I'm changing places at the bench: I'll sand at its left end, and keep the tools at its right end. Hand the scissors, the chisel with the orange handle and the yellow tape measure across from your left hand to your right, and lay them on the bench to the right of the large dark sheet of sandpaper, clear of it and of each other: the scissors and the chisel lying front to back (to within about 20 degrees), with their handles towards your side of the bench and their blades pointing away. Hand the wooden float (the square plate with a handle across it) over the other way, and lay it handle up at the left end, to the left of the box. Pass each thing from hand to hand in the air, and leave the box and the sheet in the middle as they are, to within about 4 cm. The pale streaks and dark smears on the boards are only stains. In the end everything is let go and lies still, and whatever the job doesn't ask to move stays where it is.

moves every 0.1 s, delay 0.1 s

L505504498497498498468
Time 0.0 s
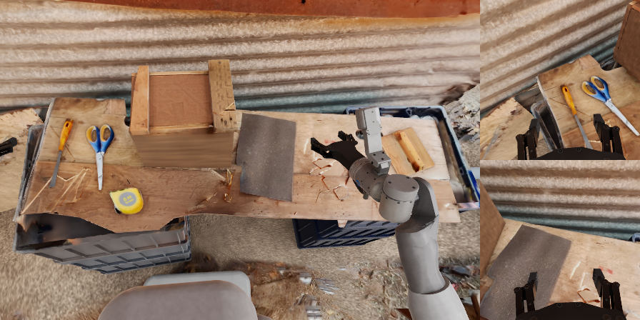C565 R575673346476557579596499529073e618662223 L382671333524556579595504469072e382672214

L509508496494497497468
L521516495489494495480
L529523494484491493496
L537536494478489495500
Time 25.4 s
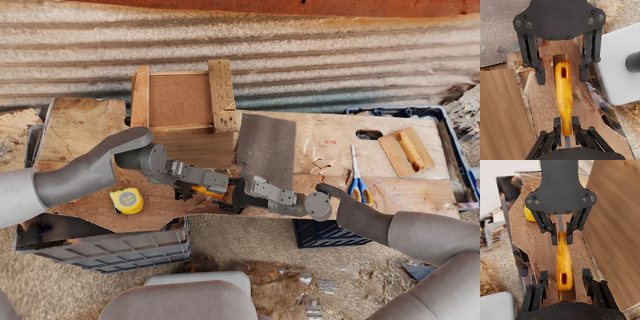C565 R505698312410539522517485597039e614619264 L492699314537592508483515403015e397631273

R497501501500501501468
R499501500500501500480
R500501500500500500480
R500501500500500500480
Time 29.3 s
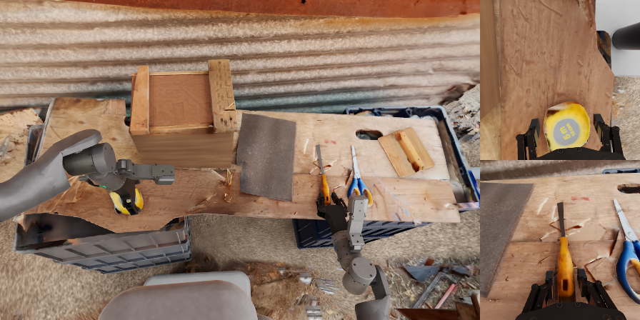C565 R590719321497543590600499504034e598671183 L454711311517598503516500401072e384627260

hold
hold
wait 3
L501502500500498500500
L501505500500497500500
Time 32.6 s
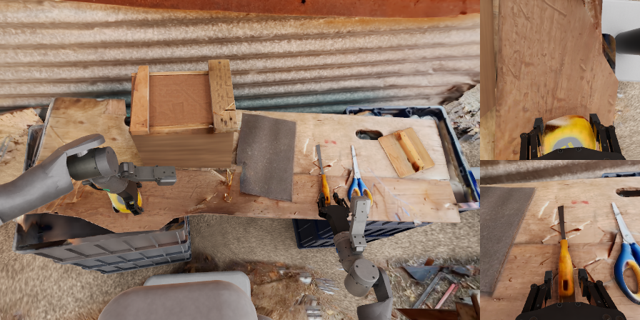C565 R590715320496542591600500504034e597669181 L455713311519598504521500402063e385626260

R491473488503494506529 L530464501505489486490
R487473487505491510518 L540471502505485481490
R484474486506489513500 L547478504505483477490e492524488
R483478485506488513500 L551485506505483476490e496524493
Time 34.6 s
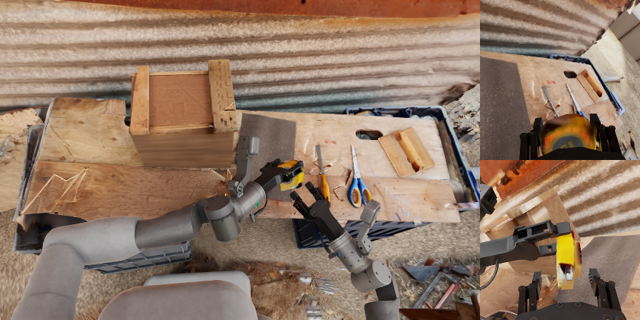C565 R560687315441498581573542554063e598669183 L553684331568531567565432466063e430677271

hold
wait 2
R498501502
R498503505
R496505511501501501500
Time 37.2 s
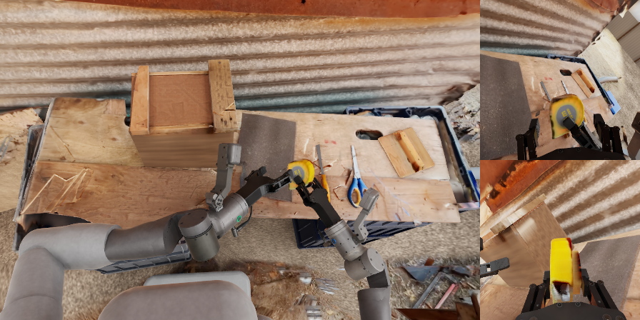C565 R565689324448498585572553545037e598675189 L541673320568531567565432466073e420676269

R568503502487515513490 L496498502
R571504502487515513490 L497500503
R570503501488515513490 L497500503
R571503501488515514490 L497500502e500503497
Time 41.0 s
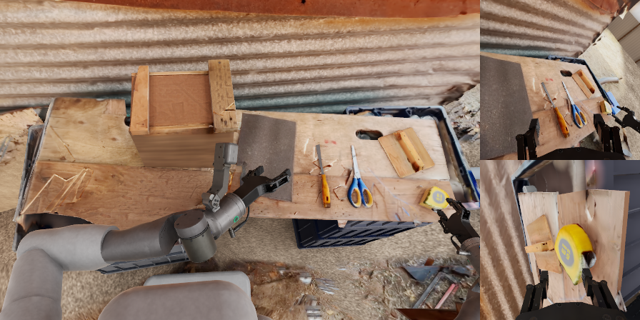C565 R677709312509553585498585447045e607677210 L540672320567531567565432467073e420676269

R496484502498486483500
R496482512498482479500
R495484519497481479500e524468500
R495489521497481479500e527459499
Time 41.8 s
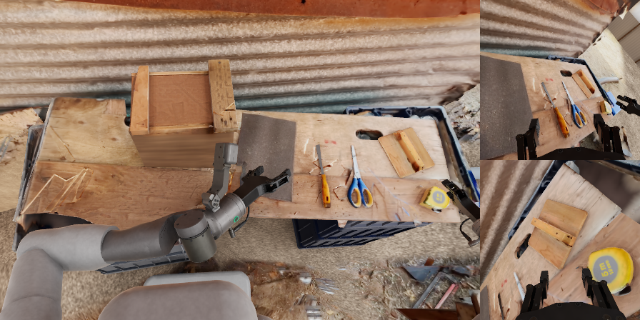C565 R673698325498556582569560461045e620656212 L540672320567531567565432467073e420676269

R497504524496480477500e513462527
R498504524496480477500
R498505523496481477500
R499504519497485481500
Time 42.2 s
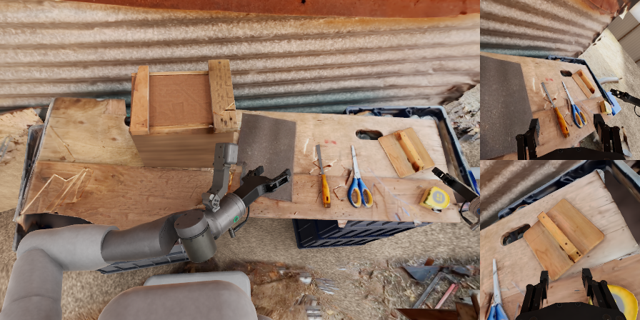C565 R671699338493563578595527486045e625642225 L540672320567531567565432467073e420676269

R501500513497489486500
R500496519499487484500
R497493529501483481500
R494497530502484484500
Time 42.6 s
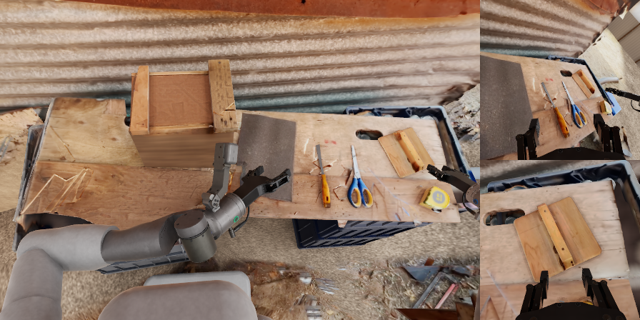C565 R671702342494569572600504504045e625641233 L540672320567531567565432467073e420676269

R495501526502487487500
R497512516501492492500
R498517510501496496500
R500517503
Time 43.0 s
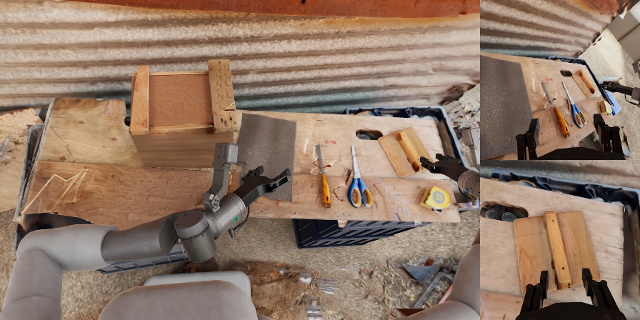C565 R670705350494570571597487521045e622647243 L540672320567531567565432467073e420676269

R500513501
R501507500
R501503500
hold
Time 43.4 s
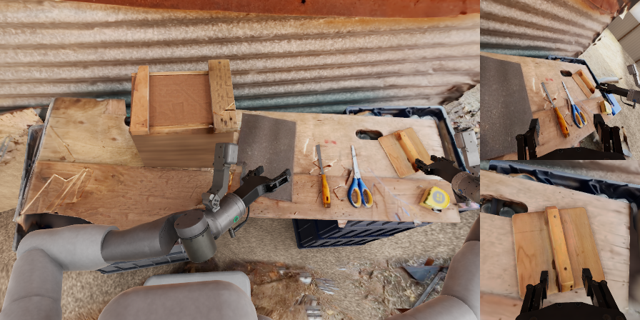C565 R670709351494570571597486522045e620649245 L540672320567531567565432467073e420676269

hold
R501503501
R500505503
R499509505
R499512506
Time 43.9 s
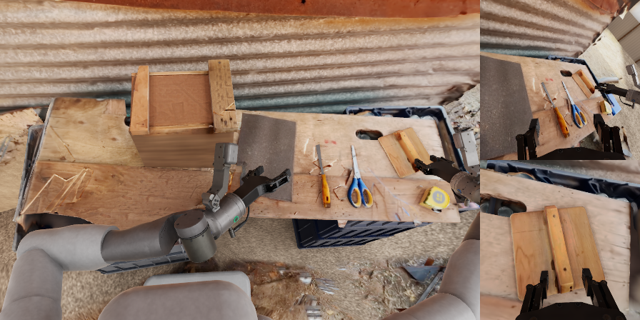C565 R670711351495570571597485522045e619650248 L540672320567531567565432467073e420676269

R499513507
R499512507
R499508506500500501460
R499506504500500501460e492499516
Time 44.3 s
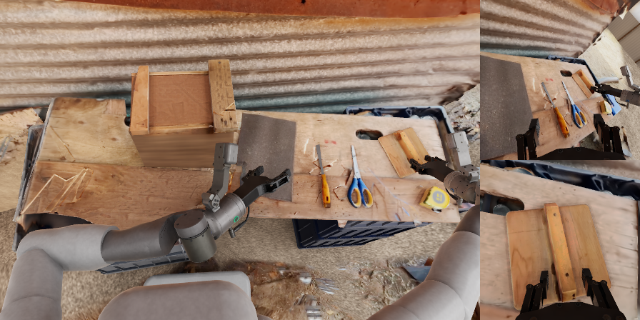C565 R670716353494570571596486522038e616651253 L540672320567531567565432467073e420676269

R500501503501500500469
R500500501500500500480
R500501500500500500480
R500501500500500500480
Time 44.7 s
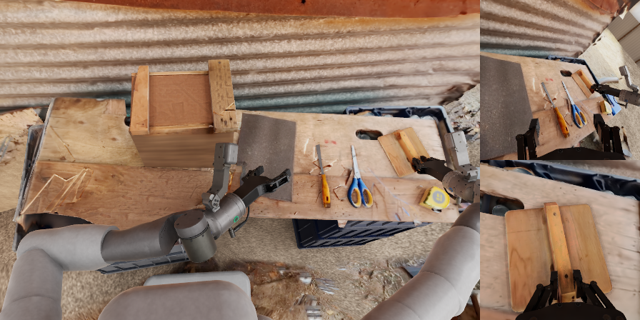C565 R670717354494570571597486522020e615651257 L540672320567531567565432467073e420676269

hold
hold
R500495500 L500501500501502502475
R500489499 L499501500503504504475
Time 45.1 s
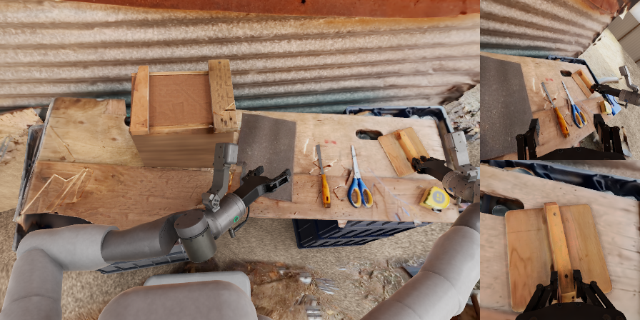C565 R670717354494570571597486522020e615651256 L540672320568531567565432466068e419676269

R498475499501498500490 L496500501508508509485
R496466498501497500490 L494501500511511513500
R483462496503491502490 L493501500513513515500
R471463492505486503490 L493501499514515516500
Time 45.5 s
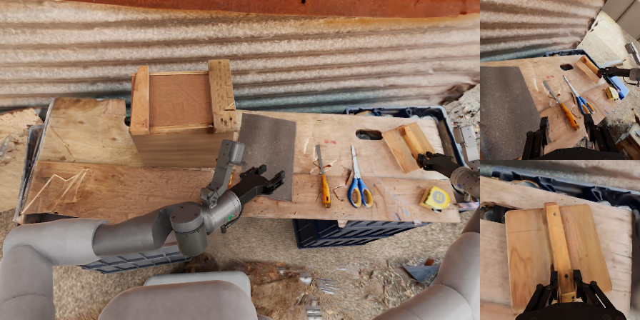C565 R667706354490569572596487526020e619649249 L539672319572533561568447449048e414670271

R458470488507480503490 L492501500515515517500
R448477484508475503490 L491501502515515517500
R442487482508473502490 L491502502514515517500
R441492481509473501490 L490502503515514517500e490478504
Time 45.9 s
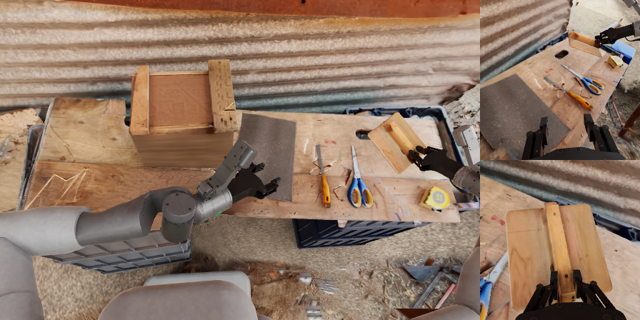C565 R645693349460557571581486557020e623645239 L536672318578539550560480422048e407658274

R439497481509473499490 L491501502515514517500e493478504
R438499481509474497490 L492502501514514517500
R437499481508475496490 L491501502515515517500
R437499481508475494490 L491502502514515518500
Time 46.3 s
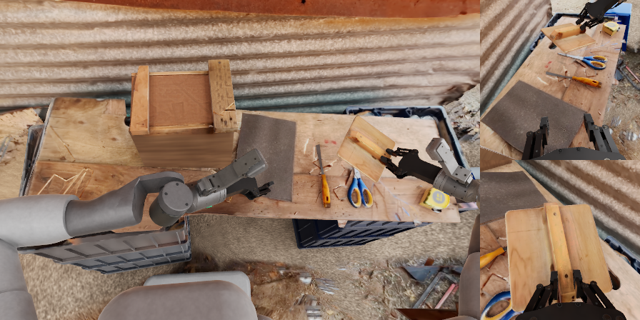C565 R618692342436550559554475580020e624643235 L534672317578547541540513409048e404648276

R437497481507475492490 L493503504513513516500
R437496482506476491490 L496503505513512514500
R436494482505477490490 L503509507509508511500
R436492483504477489490 L510513509505505508500
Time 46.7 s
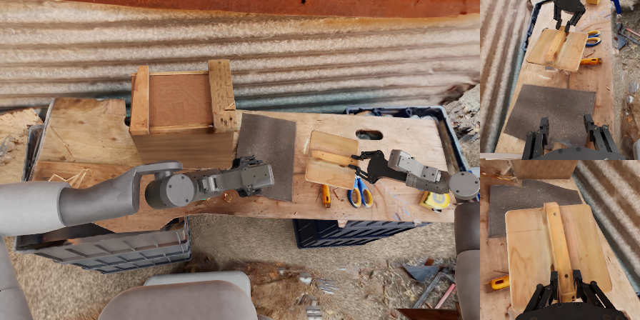C565 R595692336427555541523464590020e625642234 L533674318575554537521534408048e405639278

R441491485502478490490 L515516510502503504500
R445490487501480491490 L517516512e519511509
R460491492501486493490e496503514 L513514509e515512506
R473492496501491496490e498497511 L510510505
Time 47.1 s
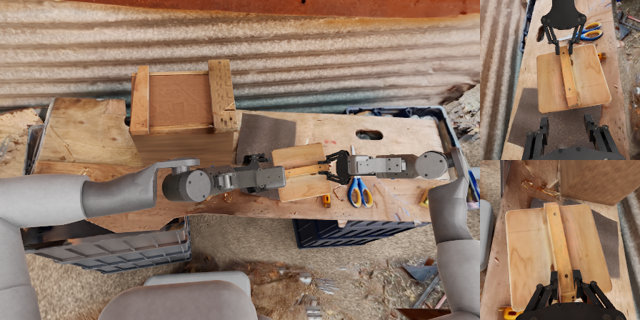C565 R571690330427566518488462592020e623644238 L539680322574557537516538409048e412639282

R489496499501496498490 L504504504
R495496500 L500502502
R499498500 L499502501
L499502501
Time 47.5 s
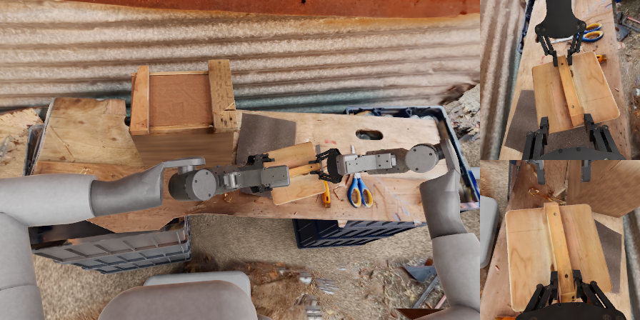C565 R568689329428568516484462591020e623644240 L541680322574556537516538409048e414640282

L499502501
hold
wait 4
L501503500499499500500
L503506500498498499500
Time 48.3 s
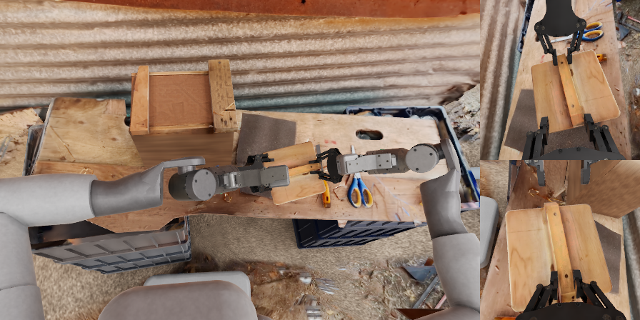C565 R568689329428568516484462591020e623644240 L541681323574557537516538409048e414641283

L507511498496497498500
L509515498495495498500
L512517500496496498500
L514517501496497498500
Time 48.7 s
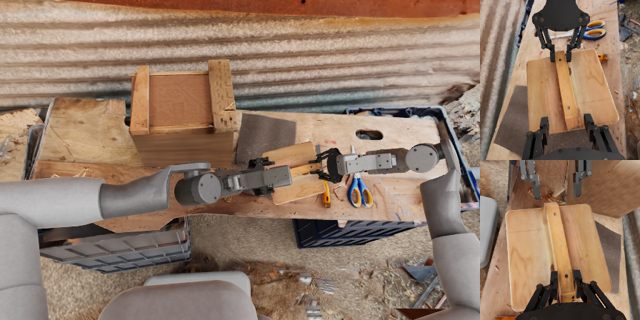C565 R568689329428568516484462591020e623644240 L543686323573557538522533408048e417645283

L513514504497498499500
L513512504
L509508504500499500460e510509501
L506506502500500500460e507508500
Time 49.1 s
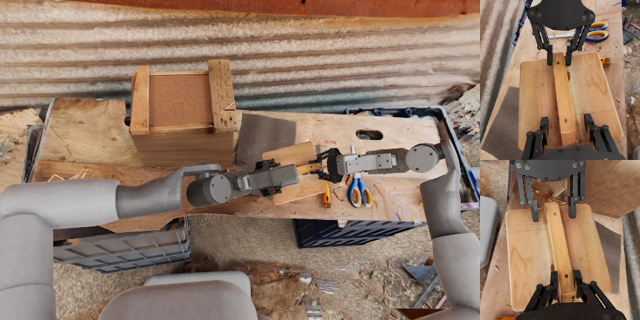C565 R568689329428568516484462591020e623643240 L548692324573557538525530408041e422649284

L504501501500500499467
L503499499499500499482
L502498499500500500482
L502498499500500500482
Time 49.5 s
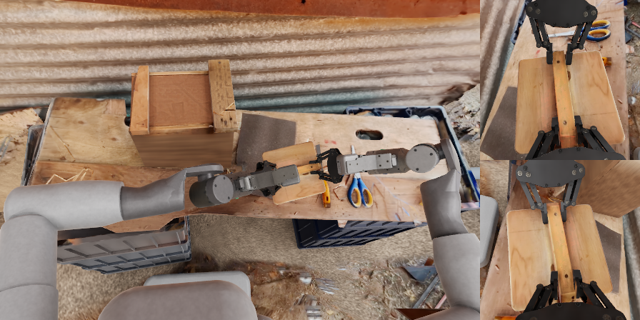C565 R569689329428568516484462591020e623643240 L549693325572557538525530408020e423651284

L502498499
L502498499
L502498499
L502498499
R499499500500500500524 L502498499
R500499500500500500524 L502498499
R502495498500500500519 L501498499
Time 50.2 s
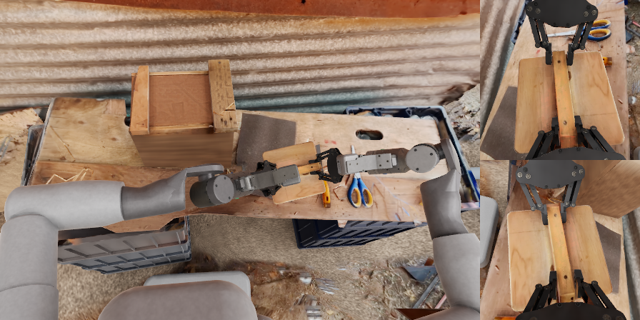C565 R568689329428568516484462591031e623643240 L549693325572558538525530408020e423651284

R505491497
R512480495 L493499496498502499490
R517471493e505478493 L485500492495504498490
R520466495e505472493 L469500488491506498490
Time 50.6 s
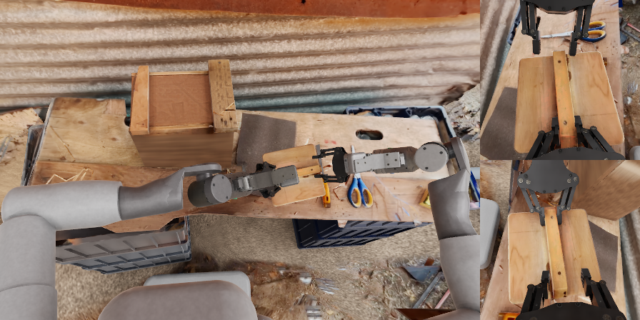C565 R571680327427566516485462591042e624638238 L547693322574558533522525406019e418649282

R522466495 L456500483488508497490
R518473498 L444500485487508497490
R513482500502502498500 L437502485486509498490
R508490501499499499500 L461502493492504499490e473500480
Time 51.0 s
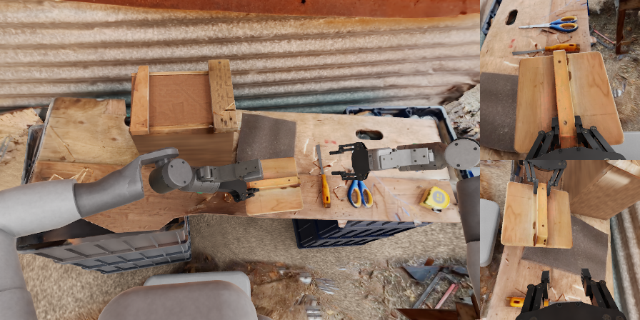C565 R576670326428567518486461591042e626630235 L529693316580559513511507401019e404646276

R504496500 L460502497494502500490e476503479
R504499501 L447501487490506498490
R503497501 L433503493491504499490
R503497501e499490504 L432504494492503500490
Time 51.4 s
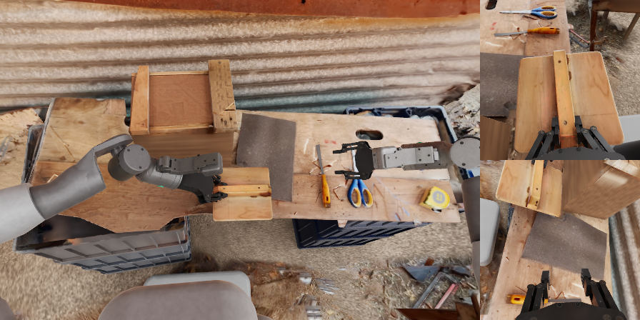C565 R577669325428567517485461591042e626627235 L509693311581559498502494400019e391644266

R503498501e499492503 L432504492492501501490
R502496502 L433504492493500502490e478498466
R501496502 L434503491495500502490e480499465
R500497501 L435502491496498501490
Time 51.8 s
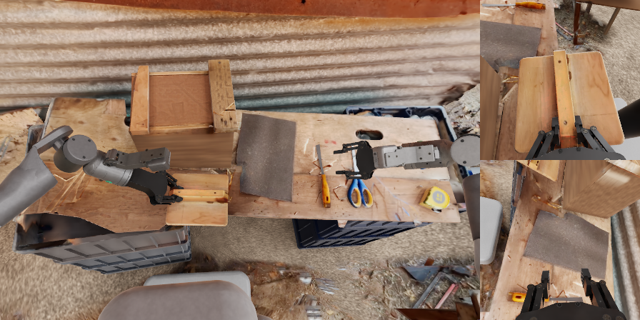C565 R578669326428568516484462591042e625625236 L481695308580560489498483401019e380641252

L434502491497496502490
L433503491497495502490
L433504493498493502490
L433504495500491503490
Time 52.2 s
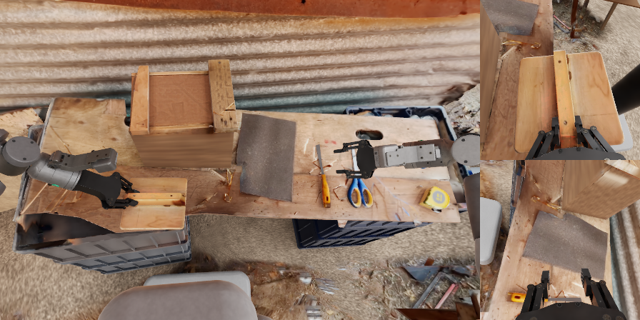C565 R578669326428568516484462591042e625625236 L454695304579561490503479402019e373638238

L434505500502488504490
L434507506503486504490
L438509517505483504490
L442510526506481504490
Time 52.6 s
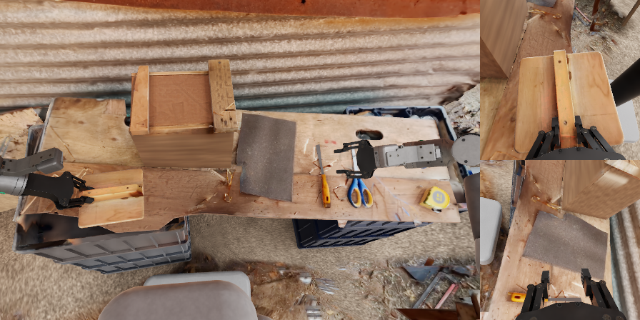C565 R578669326428568516484462591042e625625236 L428697307576564506521485403019e370635226

L451511537507480503490
L458513545507480503490
L471519539506485502490
L480523532505488501490
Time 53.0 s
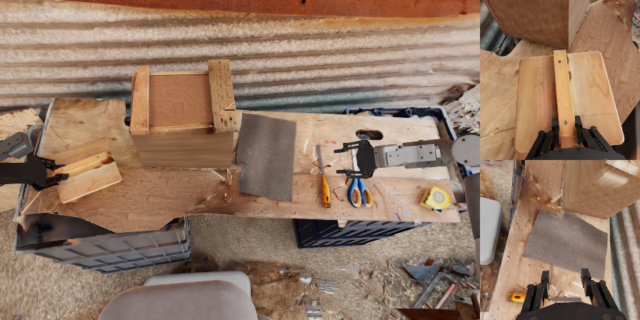C565 R578669326428568516484462591042e625625236 L409701325568565534548497412019e370635225

L489529518502493501490
L495532507
L499528501e502513507
L499522499e502512503
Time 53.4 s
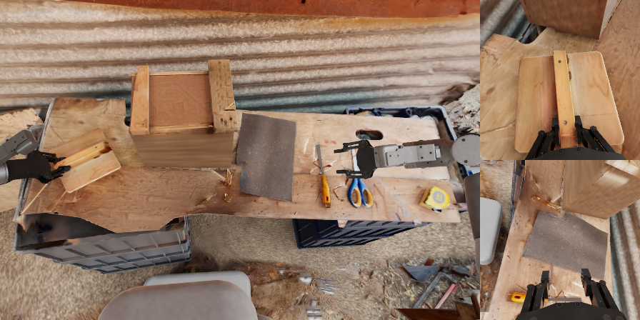C565 R578669326428568516484462591042e625625236 L405712332564564542554501416019e371638229

L499513500
L499508500
L499504500500499500524
L500502500500499500524
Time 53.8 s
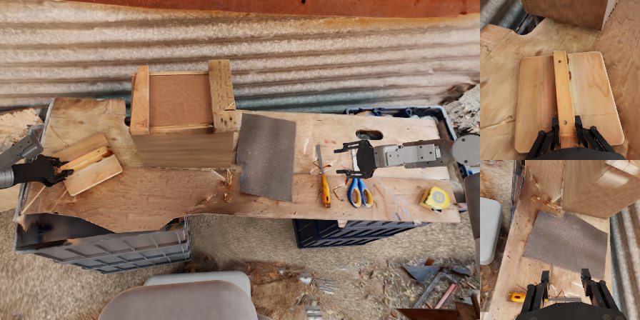C565 R578669326428568516484462591042e625625236 L405717332564565542555500416021e372641230

L500500500500500500519
L500499499
L497491497
L494484496
